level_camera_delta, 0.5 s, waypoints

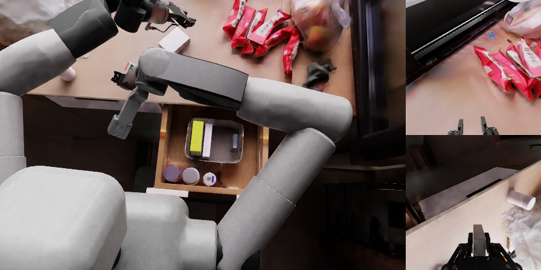R -223 645 288, -51 81 28, -78 -57 25, 20. L -49 685 537, 47 74 47, 68 3 -73, 32. Camera 759, 0 98 22, 100 0 0

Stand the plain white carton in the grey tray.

R628487449492492464496 L500506499500501500499
